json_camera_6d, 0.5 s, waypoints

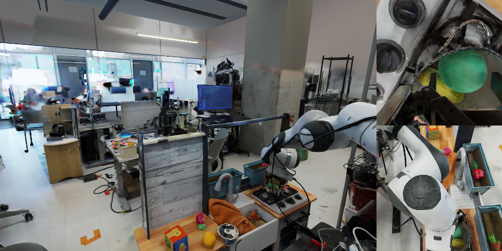R 533 375 1183, -5 89 46, -86 -27 43, 69. Camera 886, 0 -97 -22
{"arm": {"position": [0.533, 0.375, 1.183], "rotation": [-0.502, 0.373, -0.780, -0.864, -0.267, 0.428], "gripper": 0.069}}

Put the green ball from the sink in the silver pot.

{"arm": {"position": [0.533, 0.300, 1.130], "rotation": [-0.497, 0.383, -0.779, -0.866, -0.271, 0.420], "gripper": 0.069}}
